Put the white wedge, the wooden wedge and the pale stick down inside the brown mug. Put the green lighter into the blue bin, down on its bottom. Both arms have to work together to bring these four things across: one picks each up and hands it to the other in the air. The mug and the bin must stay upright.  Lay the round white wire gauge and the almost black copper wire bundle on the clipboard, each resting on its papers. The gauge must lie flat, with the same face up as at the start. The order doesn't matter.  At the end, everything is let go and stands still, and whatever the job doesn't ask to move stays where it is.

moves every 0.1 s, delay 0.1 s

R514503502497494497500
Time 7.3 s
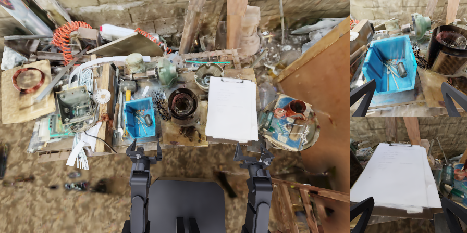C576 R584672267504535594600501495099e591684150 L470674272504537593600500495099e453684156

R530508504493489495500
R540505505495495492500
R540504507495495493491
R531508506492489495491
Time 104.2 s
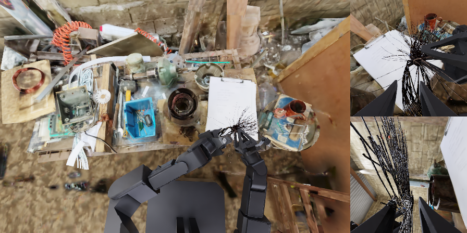C576 R567662282456482588493598517032e586685163 L553660277570546554553517417034e449657222

R497500508
R498500506
R498501503
R498501502499500500469
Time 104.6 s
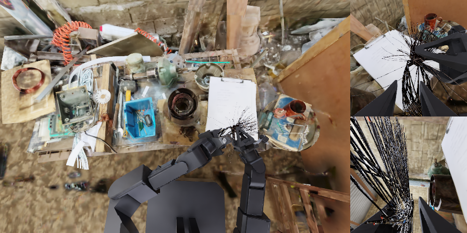C576 R566661283456482588493598517032e586685165 L553660277570546554553517417034e449657222

R498501502499500500469
R498500501500500501484
R498499501500500501493
R499500501500500500493
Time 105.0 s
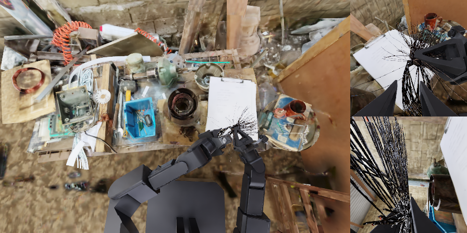C576 R566662283456483588493599516008e586685165 L553661277570546554553517417034e449657222

R499499501500500500493
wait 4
L500501500500500501527
L500501500500500501527
L500500500501500500523
L499500500501500500505
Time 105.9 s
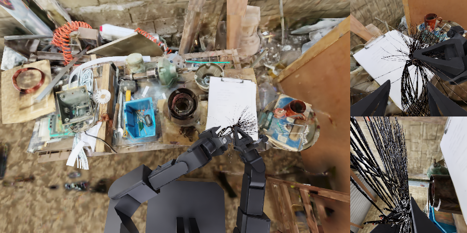C576 R566662284456483588493599515008e586685165 L553660277570546554553517417057e449657222

hold
L499502500
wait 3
L488497493
L476494488
R500500500505497495493 L473487490500504500500
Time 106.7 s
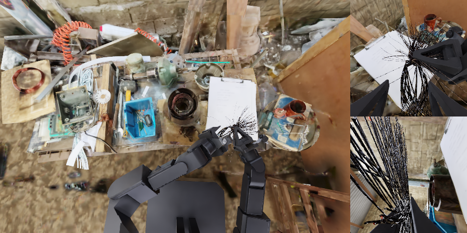C576 R566661284456483588493599516008e587684166 L551659276571546554552518417059e447656222

R499501500510493489493 L477488494499508500500
R500507502509492486493 L484482505501512499493
R507507503509493484493 L487477512502515499493
R506505503509492484493 L485478522502513500490
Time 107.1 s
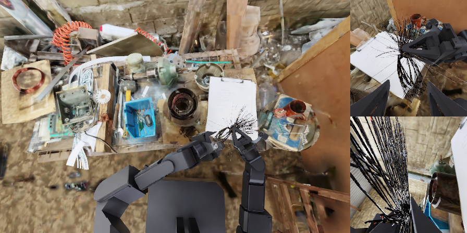C576 R563660283446477581503595530008e591683168 L546655270580547539535516408054e438651223

R504505504509492485493 L484483523501513501494
R505505504510493485493 L485485522500513501492
R505507503509492485493 L487484522500513501495
R506507503509492485493 L488484521500514502492
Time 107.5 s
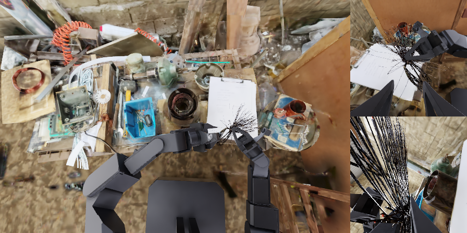C576 R562660283432476569517587547008e599680173 L543647275587545518511518402042e434638230

R507506504509493485493 L488487520499514502495
R507505504509493485493 L492493518499506501500
R507505503509493485493 L496500514
R507505504509493485493 L502503501
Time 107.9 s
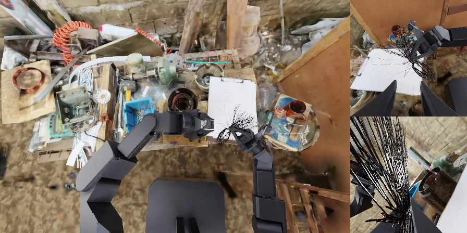C576 R561661283420481557527573563008e605676180 L538641281588548506496519402036e435627236

R507505504510493485493 L504503497
R507505504510493485493 L503502498
R509504504509493485493 L502502497
R509504504509493485493 L502502498
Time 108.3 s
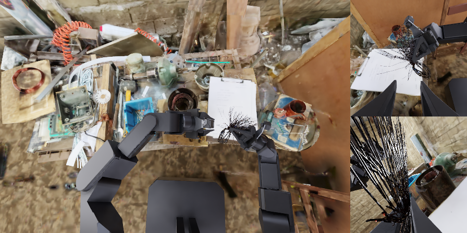C576 R560661283411489544531556577008e610671188 L538641281588548505495519402036e435627236

R509503504510494485493 L501503498
R509503504509494487493 L511507499
R509503503507495489493 L519510500
R510504504505497490493 L520512501
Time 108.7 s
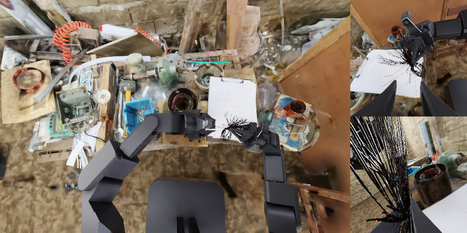C576 R560661283406500533530537588008e613666195 L541642281588547504495519402036e437628237

R509502502505497492493 L514510502
R509502502504498493493 L509508504e511508501
R510501503503499494493 L508507503e510508500
R510502502502499494494 L508505502
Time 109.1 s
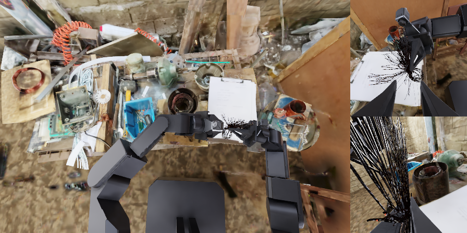C576 R560662283404506528529528592008e614663199 L548647280588547503494518402036e442630238

R510502502502499495493 L505501505
R509501502503499495494 L504501506
R509501502502500495494 L505501505
R509500502501501497494 L503501504
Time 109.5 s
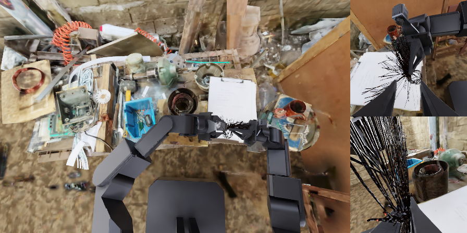C576 R560663283404511525527523593008e614661201 L550648280588548503494518402036e445632238

R509500502506497492494 L500500504
R508500501510494487494e510483513 L498500504
R510495506511494488494e509481516 L498500504
R511498503511493486494 L498500504
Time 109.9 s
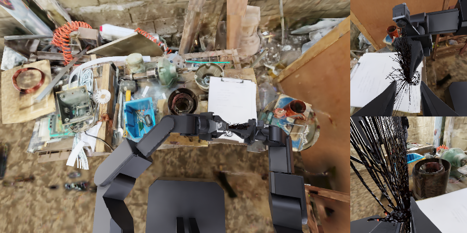C576 R559663282404520520522510597008e615659204 L551649280588548503494518402036e446632239

R510500505510494487494 L498499504
R508497505511494488494 L498499503
R509493504512494488494 L499499502
R512494501513493485494
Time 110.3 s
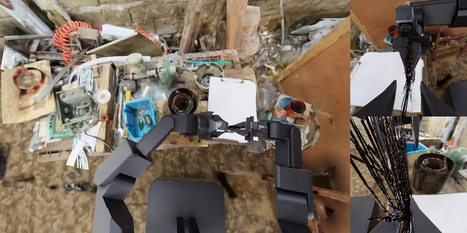C576 R559666283407535513512493599008e617652210 L551649281588548504494518402036e446632239

R507492499508495491494
R504492499504498496494e510489501
R507498500
R511501500
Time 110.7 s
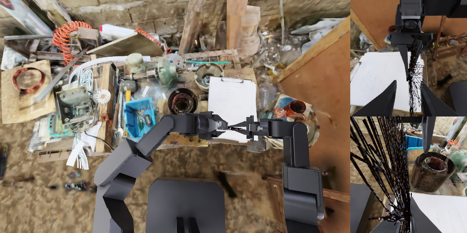C576 R559664283410542511504484599008e621647212 L551649281588548504495518402036e446632238

R510498501
R508497501
R507497501
R504498501
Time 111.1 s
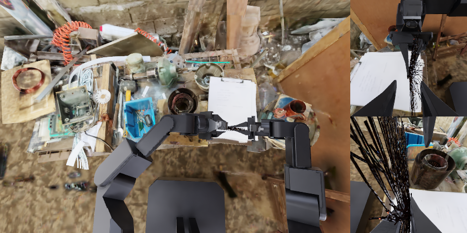C576 R561665283411544512504483598008e623646211 L551649281588548504495518402036e446632238

hold
hold
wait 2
L505503500
L510505501
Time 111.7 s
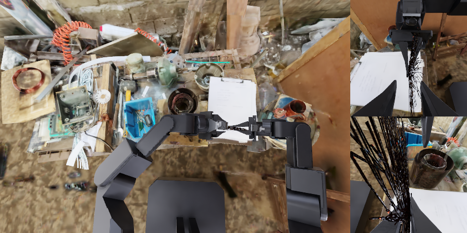C576 R561664283411544512505483598008e623646211 L551649281588548504495518402036e446632239

L513506499
L509504498
L507504498
L507505499
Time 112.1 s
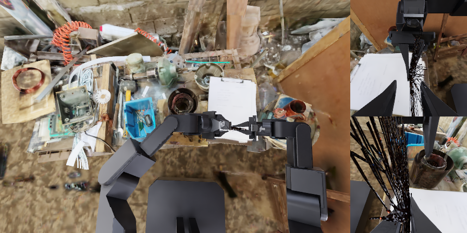C576 R562664283411544512505483598008e623646211 L554650282588547505495518402036e449633239

L509505498
L509505497
L508506498
L507506498
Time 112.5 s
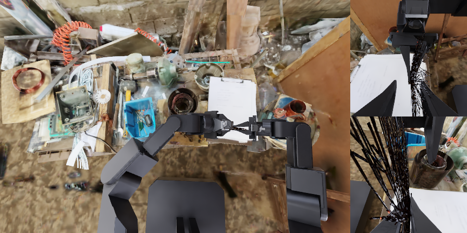C576 R562664283411544512505483598008e623646211 L556651282588547505496519402036e451633239

L505504497
L503504497
L502503497500501500464
L502503497500501500464
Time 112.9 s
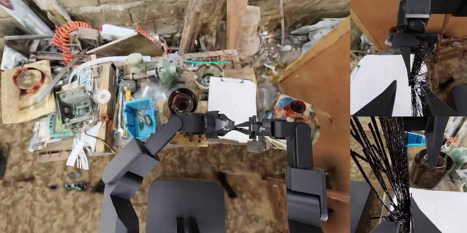C576 R562664283411544512505482598008e623646211 L558651282589546505496518402028e452634240

L502504497499500501479
L501504497
L502502496
L502501497
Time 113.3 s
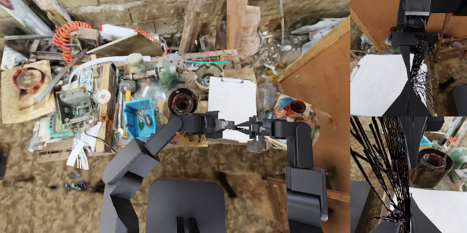C576 R562664283411544512505482598008e623646211 L558652282588546505496518402000e452634239

L502500498
L501500498
L501500498
hold
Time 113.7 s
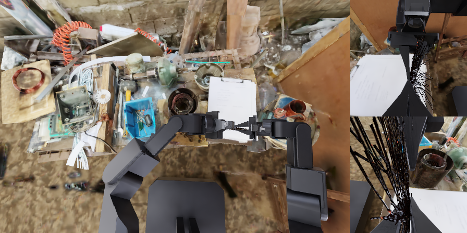C576 R562664283411544512505482598008e623646211 L558652282589546505496518402000e452634239

hold
L500500500500500500528
L501500500500500500528
L501500499500501500521
R500498503 L502499495501502500505
R500498504 L502499495
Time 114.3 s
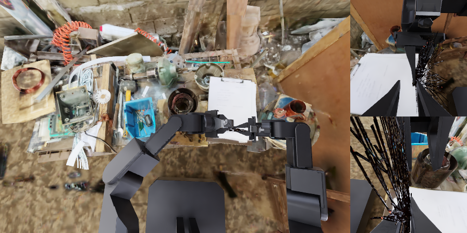C576 R561665282412546510502483599008e623646211 L557652284588546506498517402025e452634239

R501499504 L502499494
R500498503 L502499494
R500497504 L504501494
R500498504 L505504494
R500498504 L505504494
R500498503 L506506493
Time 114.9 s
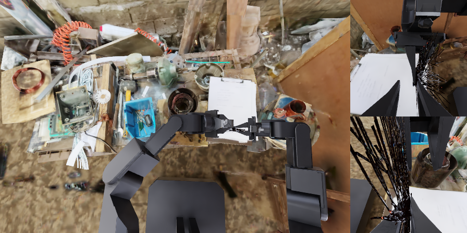C576 R561665282412546510503483599008e623646211 L557652284589546507498518402026e452634239

R500498503 L508509493
R500498503 L507509493
R499497502 L506508492
R499497502 L505508492
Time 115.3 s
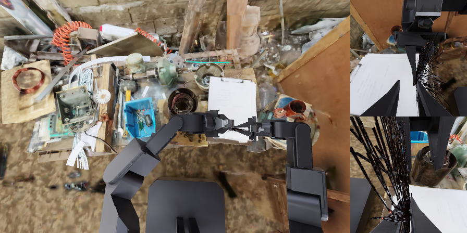C576 R562666282412547511503483598008e623645211 L558653284588546507498519402026e453634240

R499496502 L505508492499502501474
R499497502 L505508492499502501474
R498497501 L504506495499501500488
R499498501 L500503499
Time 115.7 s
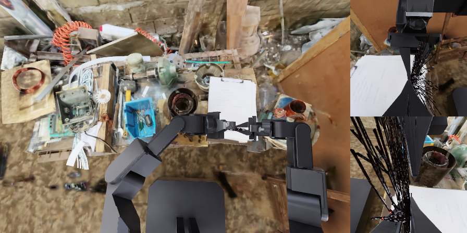C576 R562665283412546512504483598008e623645211 L560654282589545505496518402000e454635239

L499504500
L499504500
L499503499
L499503499
L499503499
L499503499
L499503499
L498504499
L498503500
L498504500
L491500499
L484496498
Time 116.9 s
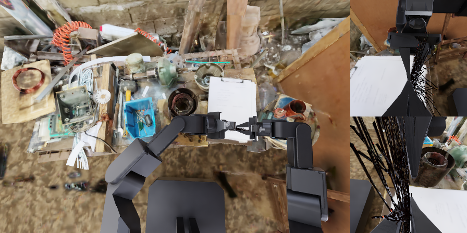C576 R562665283412546512504483598008e623646211 L560654282589545505496518402000e453635239

L480492498
R503500502 L477489499
R507500502 L483490499501501500515
R510501502 L490493499501500500515
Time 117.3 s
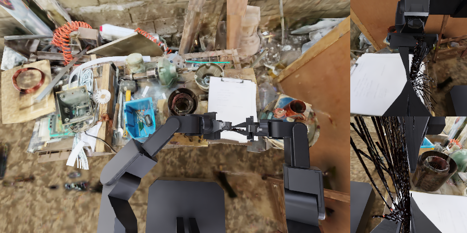C576 R559664282411544510503483598008e622646212 L555652281589546504496517402001e450634239

R510500502 L494493500501500499527
R508501500 L495493501501500499517
R504502499 L493494504501498499523
R502503498 L493490505501498499516
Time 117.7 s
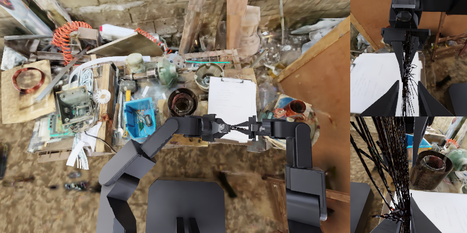C576 R561663283411543512505482598008e623646211 L555652279588547502494517402032e449635238

R500502498 L498493505501499499508
R501502499 L505495507
R500502499 L507498508
L508497507
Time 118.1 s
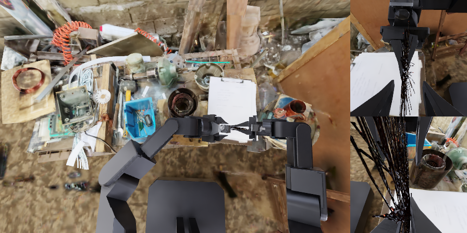C576 R562664283411544513505482598008e623646211 L555653279588548502493517402043e449635238

L506497507
L501496508
L501496508
L503496508
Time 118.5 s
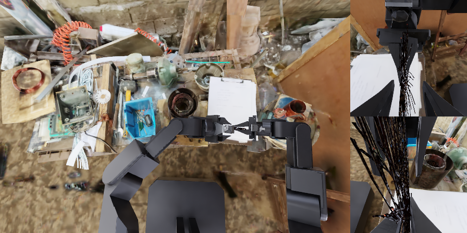C576 R561664283411544512505482598008e623646211 L558654279588548502493517402043e452635239

L505497508
L504497507
L500496508
L497494508
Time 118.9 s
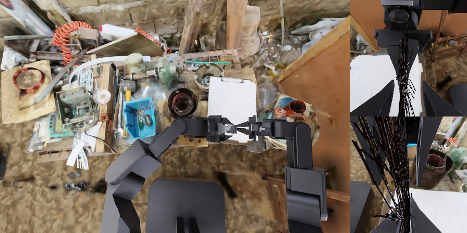C576 R561664283411544512505482598008e623646211 L560655279588547502493517402043e453636239

L497494508
L497493508
L497493508
L497493507
L498494505
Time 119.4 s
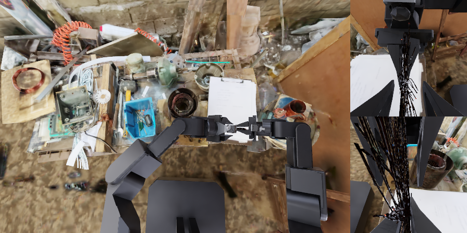C576 R561664283411544512505482598008e623646211 L560656279588547502494517402043e454636239

L498496503
L499497503
L499497502
L499497502
L500497501
L501497501
L500497501
hold
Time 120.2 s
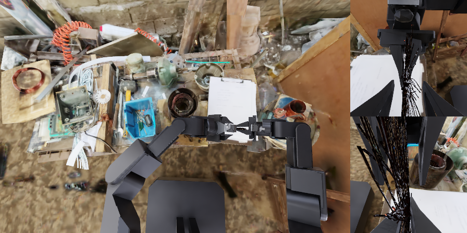C576 R561664283411544512505482598008e623646211 L560655280588547503494517402043e454636239

hold
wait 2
L499499501500500500493
L498497502500499500493
L498498502500499500460
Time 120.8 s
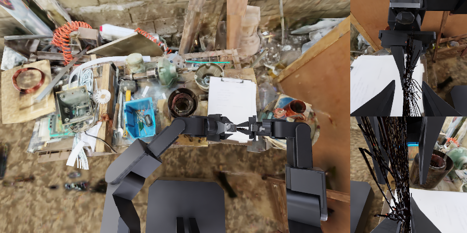C576 R561664283411544512505482598008e623646211 L560655280588547503494518402038e454635239

L499498500500500499464
L499499500500500500480
L499500500500500500493
L499499500500501500493
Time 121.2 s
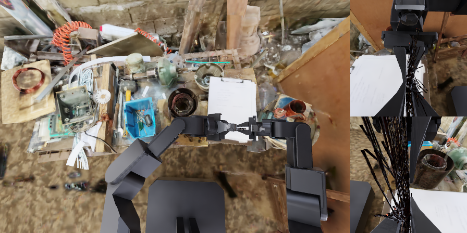C576 R561664283411544512504482598008e623646211 L560654280588547504495518402007e454635239

L499499500500501500493
hold
hold
hold
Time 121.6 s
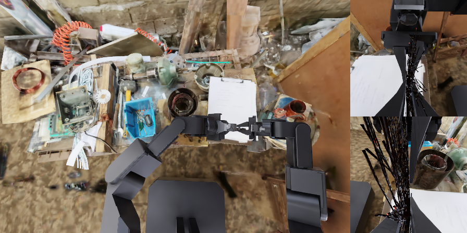C576 R561664283411544512504482598008e623646211 L560654280588547503494518402007e454635239

hold
R500500501500500500524
R500500500500500500524
R500499500500500500518
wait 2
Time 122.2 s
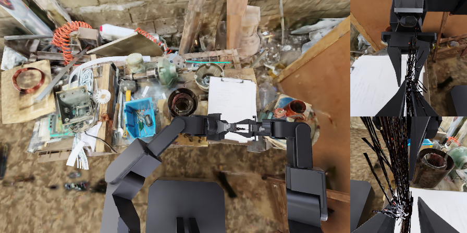C576 R561664283411545512504482598029e623645211 L560654280588547503494518402007e453635239

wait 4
R512494498
R524488497
R535488496
R535489493
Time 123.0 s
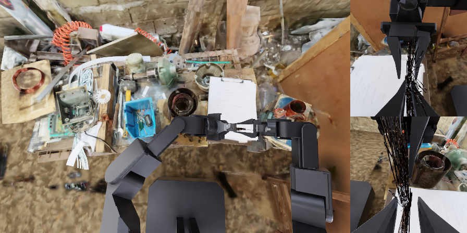C576 R566660282411543512504482598030e627643210 L560654280588547503494518402007e453635239

R530494487498504501500 L490492503498492501494
R526495483497508504500 L479483507495484502494
R527503474496510503500e539484459 L474474502496484501494
R526515464494510503500e538487451 L478476498496485501494
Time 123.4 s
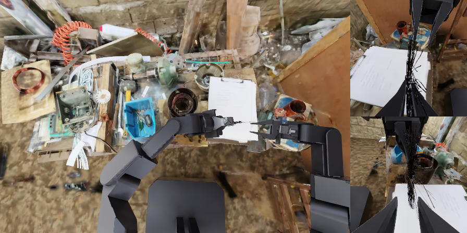C576 R578652280409536521516483597030e639635202 L553650286585551517512513401007e449635238

R524515460494509502500 L480477498496485500494
R518507464495509505500 L478479502496485500494
R518504465496509505500 L475485506496485501494
R522501467497510505500 L473489510496484502494
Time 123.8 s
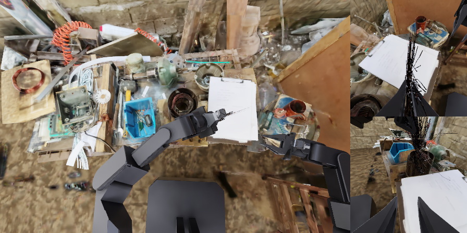C576 R589654268411531534533492594030e651631183 L543642290576555534537507407007e442637235

R521501466497510505500 L473495513496484502494
R519501468496509506500 L474498516496485501494e496507494
R510502476497505503500 L483501509497491501494e499508495
R503503488 L483503511496491501494
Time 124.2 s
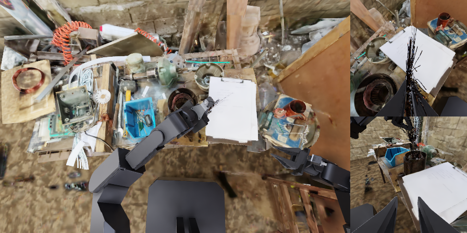C576 R598653258415525546547499588030e657626168 L531640297564561547557503418007e439637233

R497500494 L478506517495487502494
R498502496 L480503515497489501494
R500503496 L478505516496488502494
R500503496 L473505521495485503494
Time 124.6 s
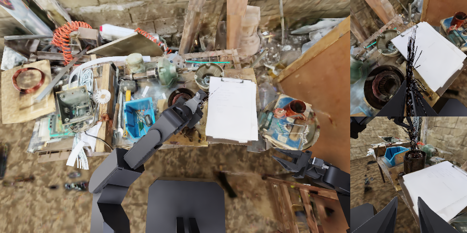C576 R598653257415526547548499588030e658624165 L524641302555565553569501427007e439638233

R500503496 L479503517496489501494
R499503497 L478499519497489501494
L473500522497486503494
L477500520497488502494
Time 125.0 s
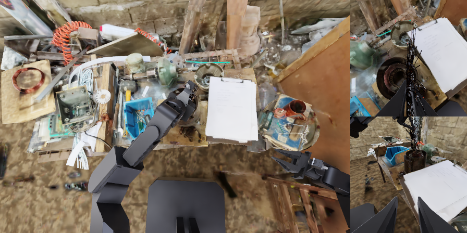C576 R598654256415526546548499588030e658625165 L514644310542570557581499441007e438636233

L478501518497489502494
L474502521496486502494
L480501518496488502494
L480500519496488502494
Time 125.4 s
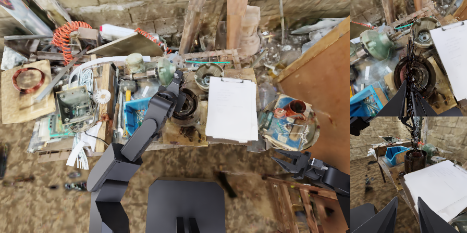C576 R598654256415526546548500588030e658625165 L503645317528575560590500457007e439634235

L477501521496487502494
L484502517497490502494
L483503517496489502494
L480505519495486502494e509483511
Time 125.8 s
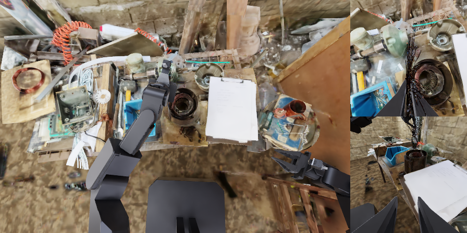C576 R598654256415526546548500588030e658625165 L493645325515578560597501474007e440629237

L484503517496489502494e507482510
L482506515495489504494
L478512515494486503494
L485511511496490503494
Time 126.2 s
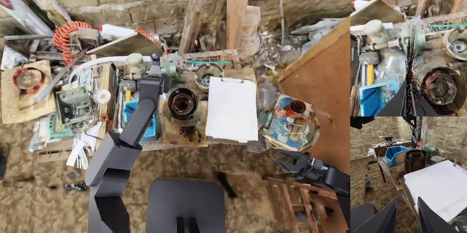C576 R598654256415526546548500588030e658625165 L484646332502582557600503493007e442624241

L483514508498493501494
L479518507499493500494
L472523507498492500494
L483518503498495500494
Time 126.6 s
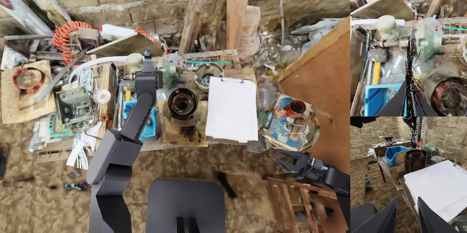C576 R598654256415526546548500588030e658625165 L475651336493583555600505504007e444622242

L484520500498495500494
L481524500499494499494
L474533499498492499494
L479529497497494500494
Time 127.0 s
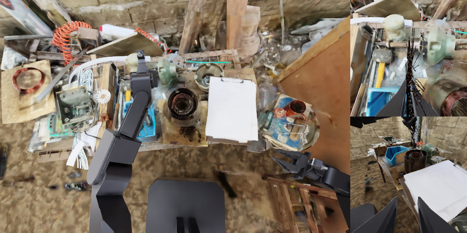C576 R598654256415526546548500588030e658625165 L468656338489582556599505512007e443623241

L481529495497497500494
L485527496
L484530494
L489523494
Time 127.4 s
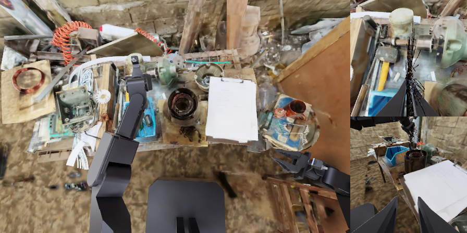C576 R598654256415526546548500588030e658625165 L461665338487583555599506515007e442626240

L492519495
L495516496
L493518495
L492519494
